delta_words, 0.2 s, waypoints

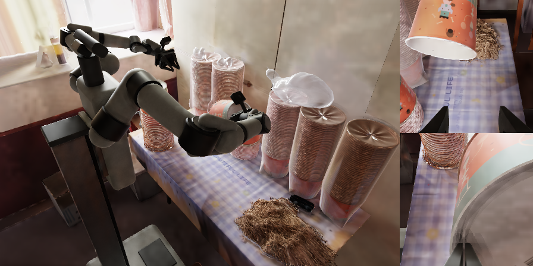R 120 605 898, -51 52 68, 80 0 60, 1. L -117 499 1187, 62 34 -70, -76 4 -65, 32. Camera 991, 0 59 80, 100 0 0

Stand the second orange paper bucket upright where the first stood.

R left 9 up 29 away 9 tipaway 8 tipleft 6 close 1 L right 27 up 2 near 11 tipnear 9 cw 2 tipright 6 open 1
